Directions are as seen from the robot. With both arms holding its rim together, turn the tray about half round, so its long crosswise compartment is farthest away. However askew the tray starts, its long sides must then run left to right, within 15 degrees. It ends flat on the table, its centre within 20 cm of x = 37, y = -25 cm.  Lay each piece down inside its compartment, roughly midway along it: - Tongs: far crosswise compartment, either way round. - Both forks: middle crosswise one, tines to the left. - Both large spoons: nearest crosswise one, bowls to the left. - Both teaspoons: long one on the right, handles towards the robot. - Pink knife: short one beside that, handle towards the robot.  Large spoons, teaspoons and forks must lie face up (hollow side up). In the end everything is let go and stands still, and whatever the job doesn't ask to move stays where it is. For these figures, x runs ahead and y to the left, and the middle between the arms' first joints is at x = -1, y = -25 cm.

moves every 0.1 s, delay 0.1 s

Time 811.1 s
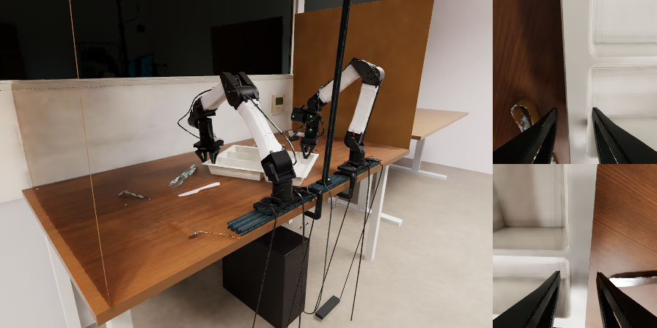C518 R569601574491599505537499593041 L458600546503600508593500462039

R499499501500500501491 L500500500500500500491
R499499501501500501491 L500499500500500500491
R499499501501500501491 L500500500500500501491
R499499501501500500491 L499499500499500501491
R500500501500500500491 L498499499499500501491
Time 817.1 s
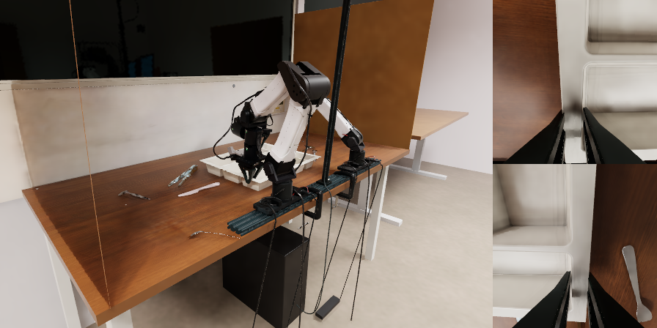C518 R514599605491599494427498568019 L501599492495600508567497575019

R502511499 L500505493497501502500
R502507498 L500504493497501502500
R502507498 L500504493497501502500
R502507498499499498531 L500504493497501502531
R502507498499499498531 L500504493497501502531
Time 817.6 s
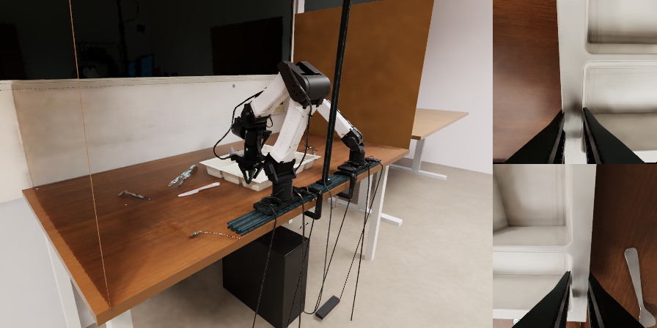C518 R514600606491599494427498568026 L501599491494600508567499575026

R504505496498499497517 L501501498499500500516
R503498496 L502497504
R501495498 L503497506503500498500
R499495498 L503497506503500498500
R499482499 L503485505503500498500
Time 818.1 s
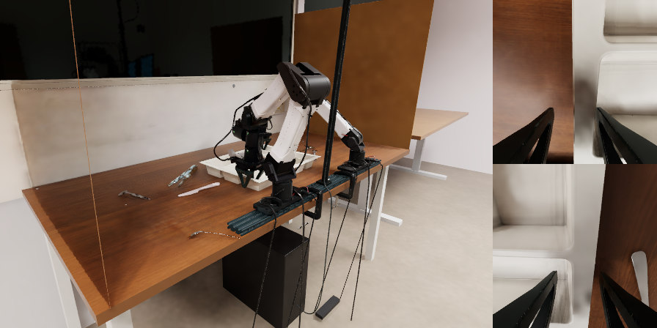C518 R515603605494600493426500567049 L501600489491600503567504574049

R498470500 L502472504
R494455503502500504500 L495452509504497500500
R491447505503500505500 L489439513506494501500
R501452515505499503500 L481452514506486501500
R508460526508498502500 L476471513506480501500
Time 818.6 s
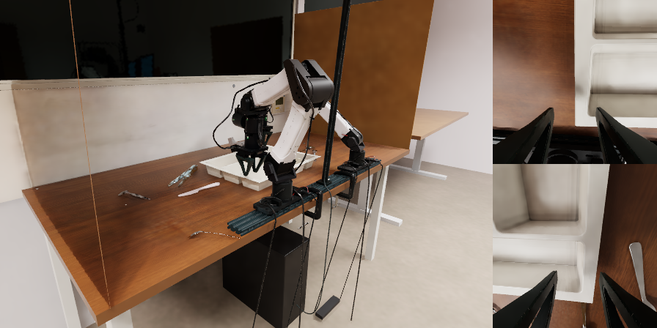C518 R517593604497600491426504567049 L501587489493600502566503575049

R510476523507498501500 L482487507503482499500
R517484530508498499500 L483494505502481498500
R522487535509498498500 L479495506502478498500
R517487529508498499500 L482496506503481499500
R520488532509497498500 L479496508503480499500
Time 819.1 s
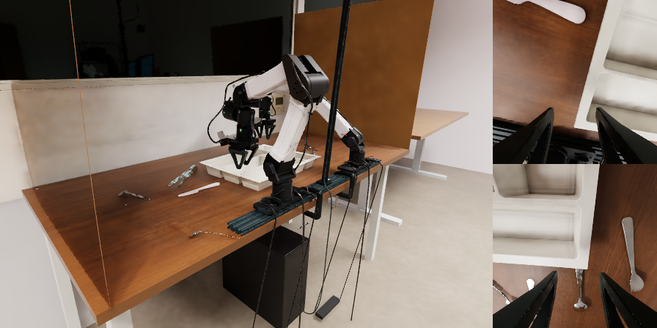C518 R522588613500600497424502565049 L494583490494600501548502588049

R522489534509496498500 L476495509504478500500
R518489527508497498500 L479495509503481500500
R522491530508497497500 L479496508503480500500
R524492533509497497500 L475496508503477500500
R519492527508497498500 L478496507503480500500
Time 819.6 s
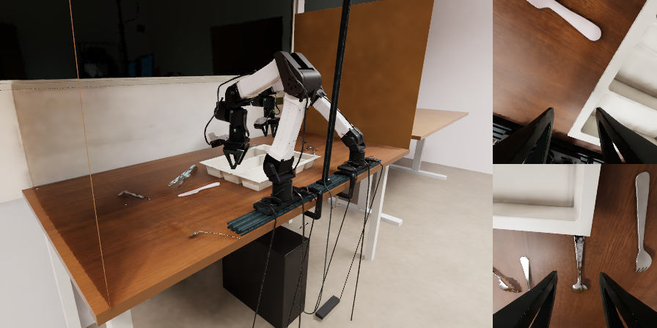C518 R530588623505600503423502563049 L488584492495600499528502596049

R524493530508497496500 L477496507503479500500
R527492532509496495500 L475496507503477500500
R521492526508497497500 L478497507503481500500
R515492517506498497500 L477497507503479500500
R508490508504499499500 L474497507503476500500
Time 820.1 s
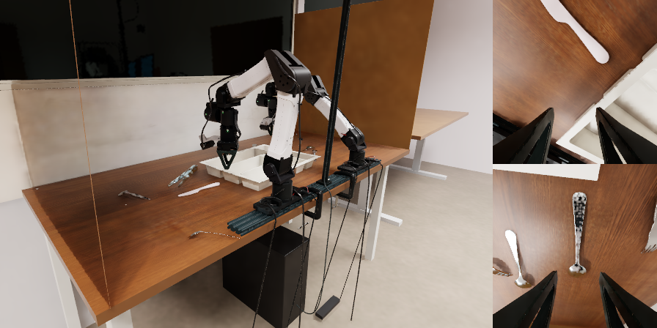C518 R539589633510599510421502561049 L481584493497600498505502600049

R503489505504499500500 L469497508503472500500
R502489504503500501500 L468498508503471499500
R502489504503500501500 L468498508503470499500
R501489503503500501500 L468498508503470499500
R501489503503500501500 L478498506503478500500
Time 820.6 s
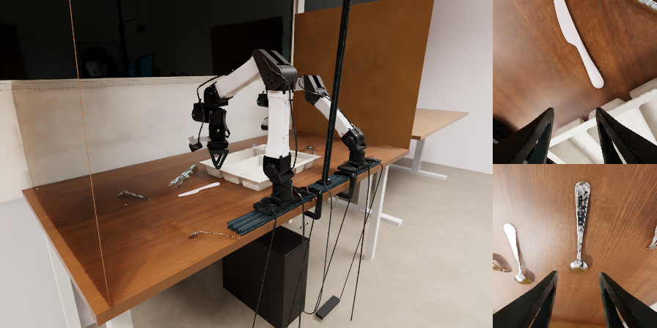C518 R540589634511599511420502560049 L471584495499600498475502597049

R501489502503500502500 L480498504503479500500
R500491502 L480498504502480500500
R500494501 L478498504502480499500
R500499500 L484499503502485499500
L487498502502486499500
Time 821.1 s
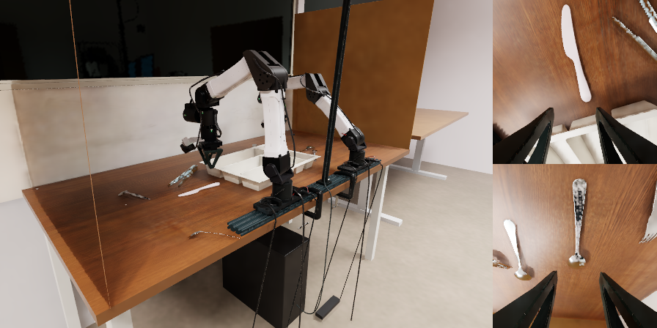C518 R540586635510598514420499560049 L465585497499600498454501589049

L487498502502487499500
L485498502501487499500
R500502500 L486499501501487499500
L487499501501487499500
L488499501501488499500
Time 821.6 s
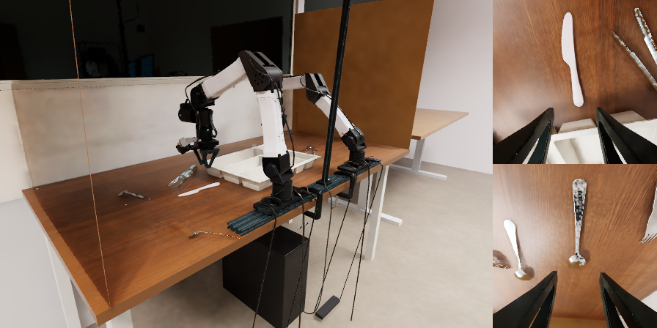C518 R540586635510598514420499560049 L461585498500600499444501583049

L490499500501491499500
L493499500501493500500
L494499499501495500500
L495499499501495500500
L495499499501496499500
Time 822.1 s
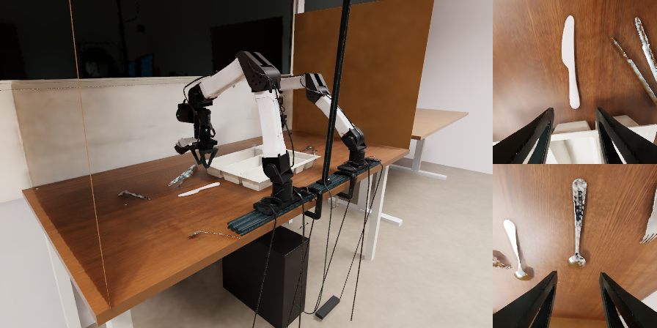C518 R540586635510598514420499560049 L460585498500600499439501579049

L496499499501496499500
L495499500501497500500
L498499500
hold
hold
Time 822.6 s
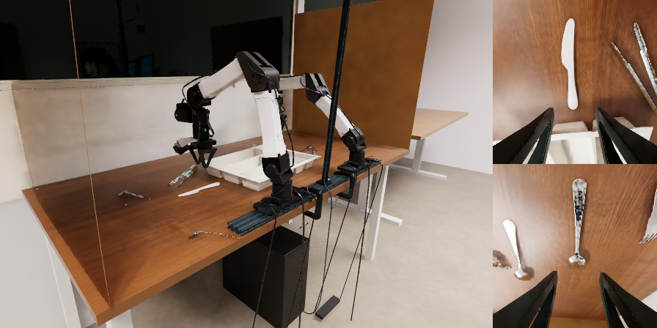C518 R540586635510598514420499560049 L458585498500600500436500577049

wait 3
L500503500
L500506499
L502509498
L503511498
L505514497500500499500
L507516496
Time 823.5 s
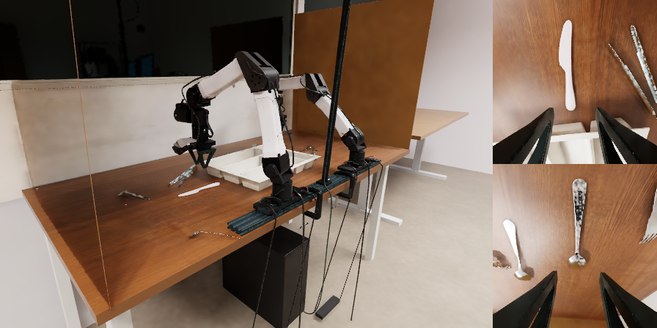C518 R540586635510598514420499560049 L457585499499600500436499577049

L508517495
L508516495499499498500
L508515495
L507514496
L507515496
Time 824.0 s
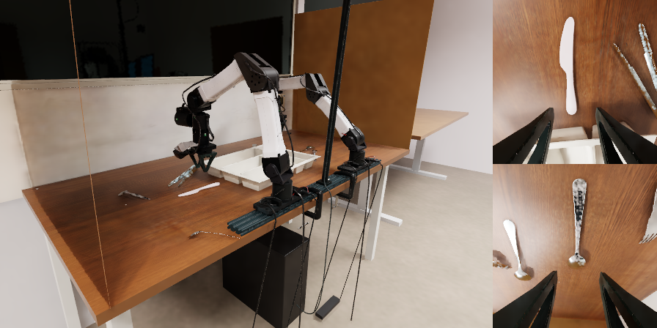C518 R540586635510598514420499560049 L458588498499600501435499576049

L508517495
L509517495
L509517495
L508516495499499498500
L508516495
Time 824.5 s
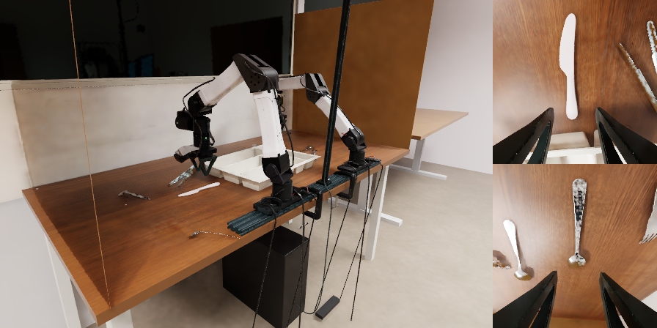C518 R540586635510598514420499560049 L458592498499600501435499576049

L508517494
L508515495
L508515495
L508515496
L508516496
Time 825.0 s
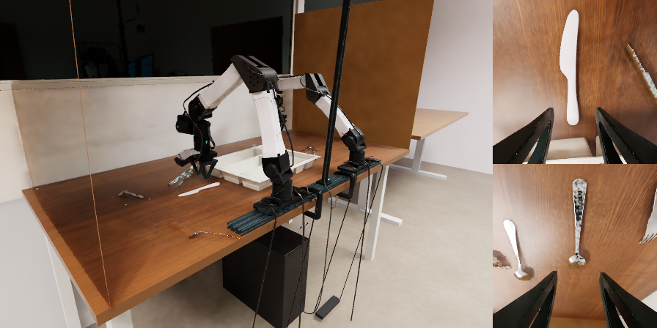C518 R540586635510598514420499560049 L459595497499600501434499575049

L508516496
L507516496
L508517496
L508517496
L508517495
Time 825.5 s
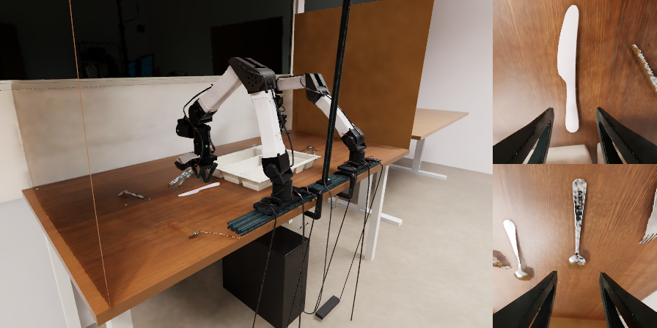C518 R540586635510598514420499560049 L459599497499600501434499575049

L508513495
L508513495
L508514496
L508515496
L509515495498500498500
